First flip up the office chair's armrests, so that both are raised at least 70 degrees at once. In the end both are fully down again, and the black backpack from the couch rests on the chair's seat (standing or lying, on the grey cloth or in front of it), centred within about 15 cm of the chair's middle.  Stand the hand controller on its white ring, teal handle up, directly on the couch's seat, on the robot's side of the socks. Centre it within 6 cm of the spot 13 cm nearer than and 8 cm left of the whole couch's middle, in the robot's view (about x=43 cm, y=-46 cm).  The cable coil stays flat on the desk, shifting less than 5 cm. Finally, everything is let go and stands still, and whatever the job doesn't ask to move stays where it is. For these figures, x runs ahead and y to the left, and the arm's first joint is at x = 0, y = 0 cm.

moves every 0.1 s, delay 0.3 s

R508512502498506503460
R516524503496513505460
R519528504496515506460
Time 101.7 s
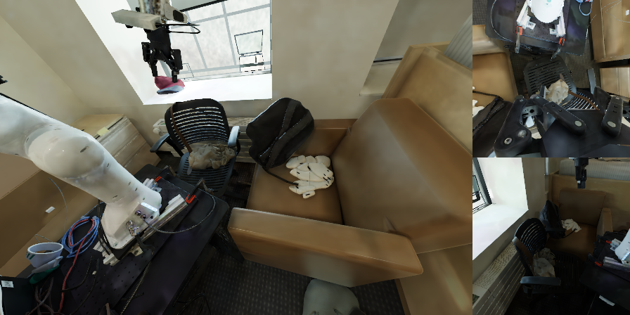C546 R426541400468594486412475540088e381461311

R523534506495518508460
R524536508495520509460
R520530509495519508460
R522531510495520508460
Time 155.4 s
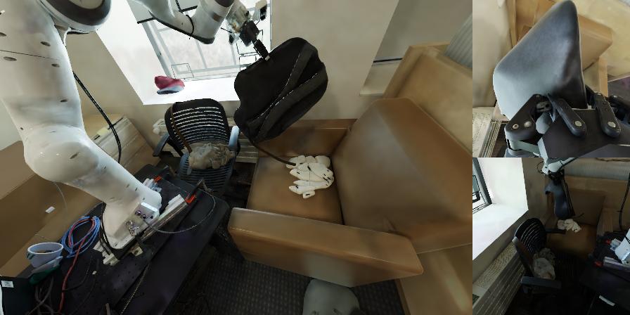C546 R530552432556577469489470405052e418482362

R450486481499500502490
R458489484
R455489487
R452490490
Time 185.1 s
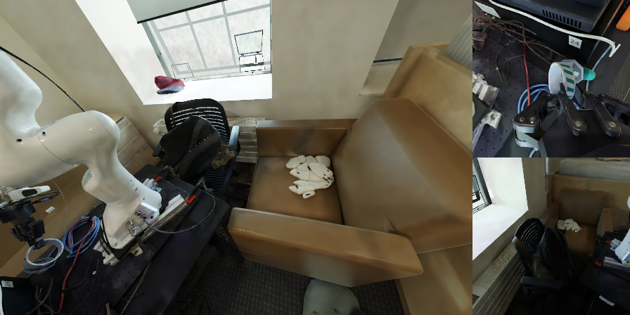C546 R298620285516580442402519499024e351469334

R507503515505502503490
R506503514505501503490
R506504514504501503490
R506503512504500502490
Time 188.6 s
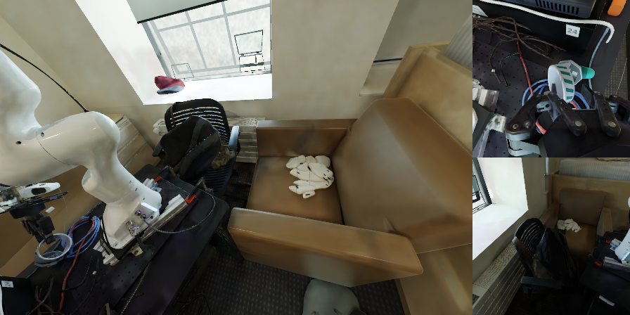C546 R301621289507583445402516511052e355466330

R502500499
R502500499
R502500499
R502500500
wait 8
R497486509497495499500
R493471519494489498500
R487472521492483497500
R481478521492480498500
R478490512490478497500
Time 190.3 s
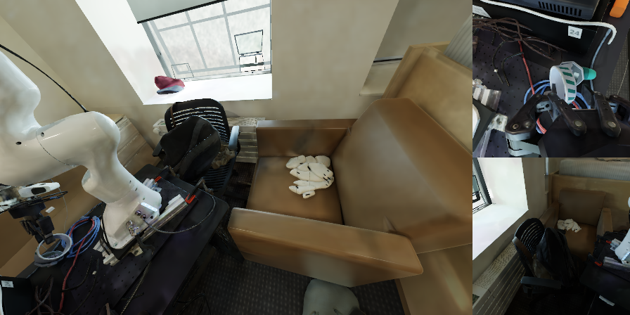C546 R302620288508583445402516510052e356466329

R477499503488478496500
R473505496486479494500
R471510492486480494500
R469513491486480493500
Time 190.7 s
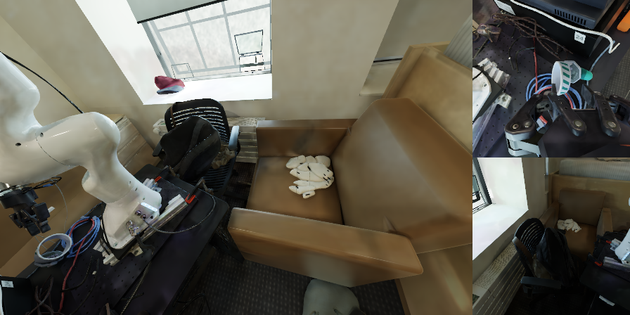C546 R299613294521579443402518489052e358465329

R469515492487479493500
R470517492487479493500
R470518493488479493500
R472521494488478494500
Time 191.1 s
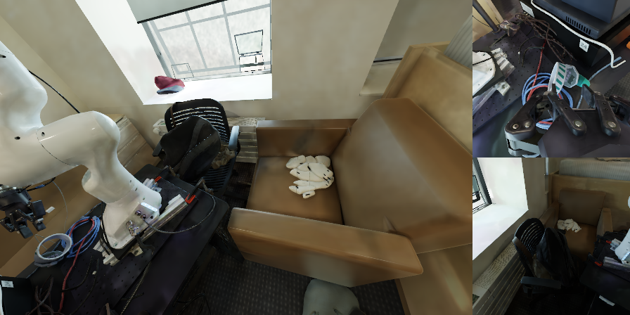C546 R294612294540570441410518461052e346475345

R472524495488478494500
R473527494488477495500
R473531493488477495500
R474534492489477495500
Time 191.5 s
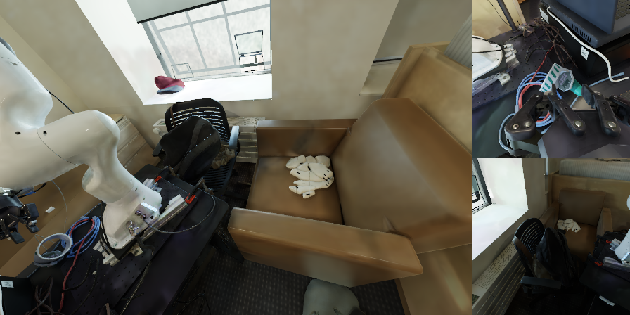C546 R288612291557561444422517440052e333487353

R476537492489477495500
R478538492490478495500
R480538493491480496500
R482536495493484496500
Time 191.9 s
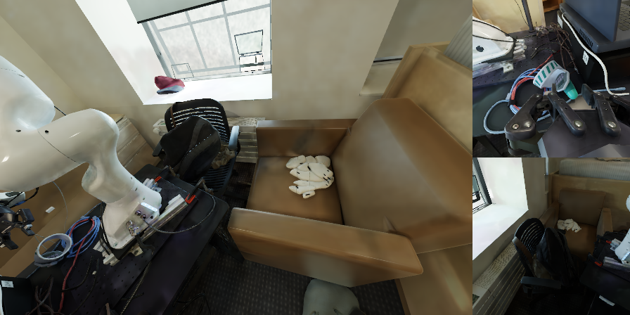C546 R282615288571552453439511421052e321502353

R486532499496489497500
R488530502497491498500
R489529504498492499500
R490528504498492499500
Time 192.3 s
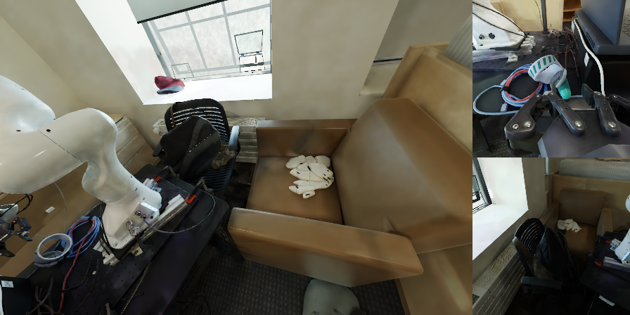C546 R279619284581545463456505410052e311516347

R490529502498491499500
R491531501498491499500
R492531501499492499500
R494529502501495499500
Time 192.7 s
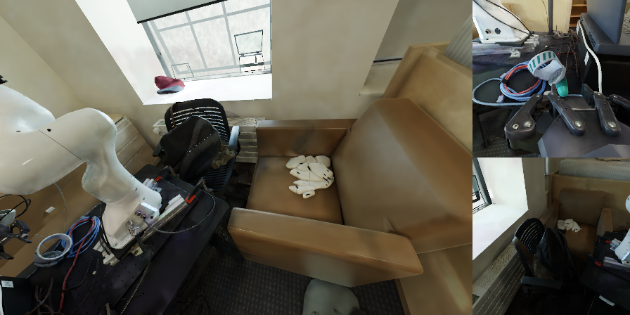C546 R277621283585542467464501407052e308523344

R496527504502497499500
R497525507
R497524508
R498524508
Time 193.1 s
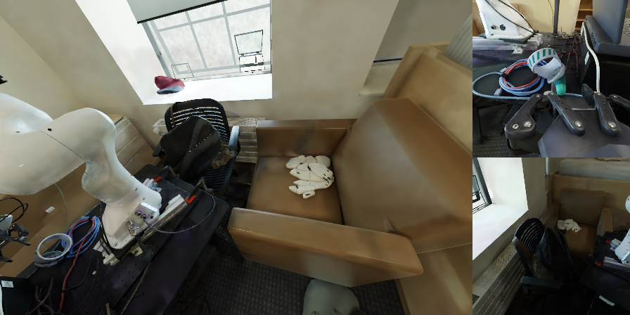C546 R275622281587540472470498405052e306528340

R499521505
R500515501
R499508499
R499501499
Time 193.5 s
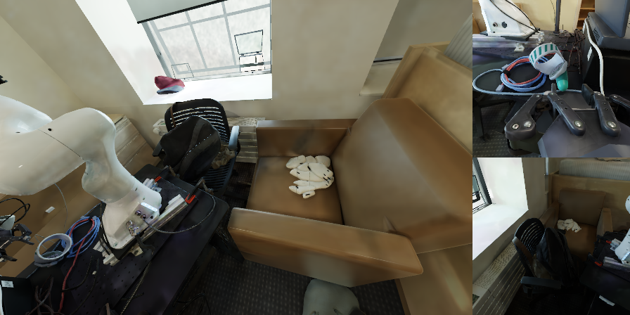C546 R275625283587540473471499404052e305530339

R498497500
R499496501
R500496502
R501497501
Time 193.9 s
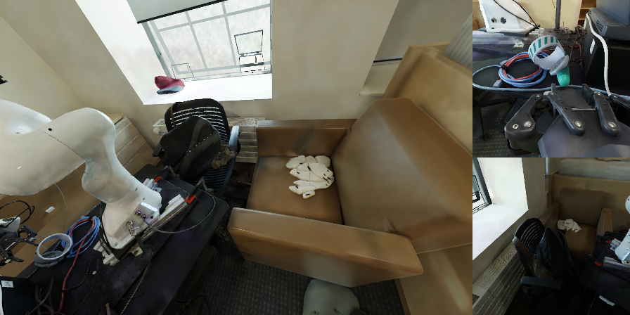C546 R275629283588540474471500404052e304534338

R502497501
R502497501
R502498501
R502498501
R503499500
R503499500
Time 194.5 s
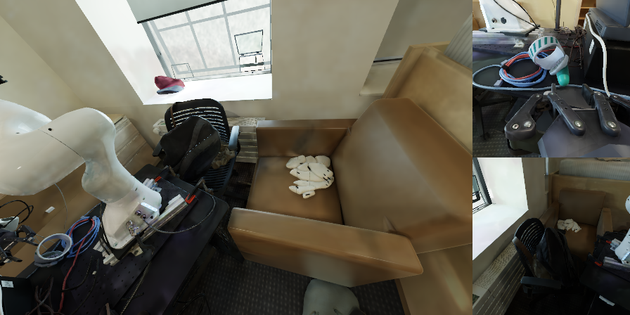C546 R274629283588540474471500404052e304534338

R503500500
hold
hold
hold
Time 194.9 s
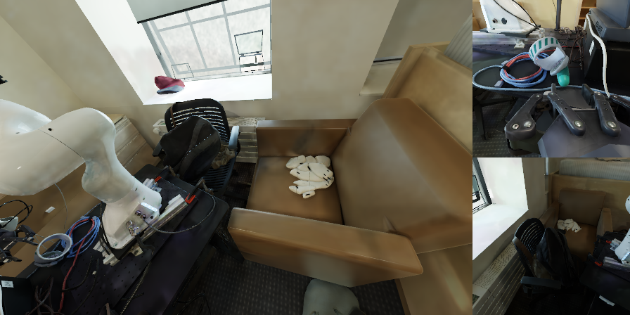C546 R274628283588540474472500404052e304534338

hold
hold
R499501498
R499501498
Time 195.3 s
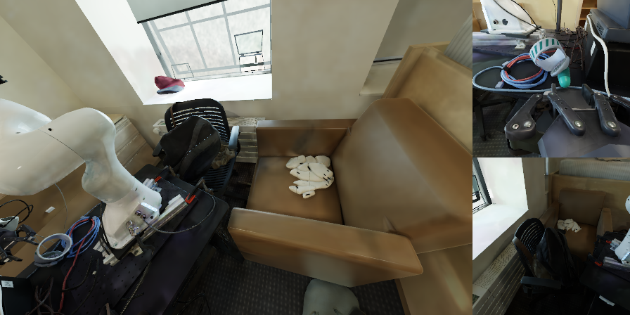C546 R275628284588540474472500404052e304533338

R499501498
hold
hold
hold
hold
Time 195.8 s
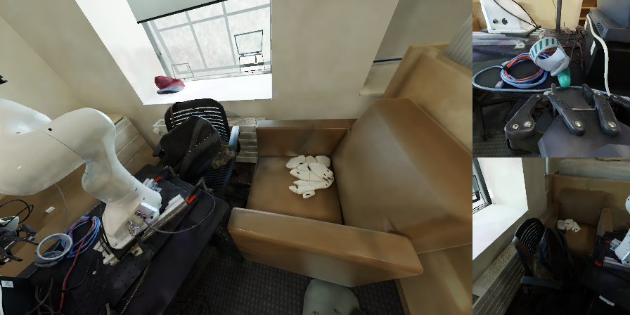C546 R275628284588540474472500404052e305533338

R510506496500499500500
R520512493
R528516492500497500500
R530516493500497500500
R527513496500497500500
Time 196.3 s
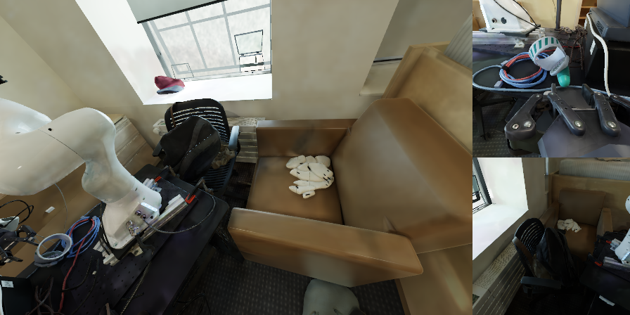C546 R276629283588541474472500404052e305533338

R522510500
R518508502
R514506503
R510504504
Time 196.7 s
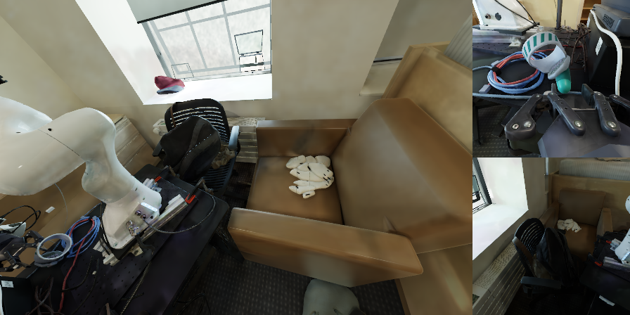C546 R283634279588540475473500404052e305532339

R508504503
R507504503
R508505502
R508505502
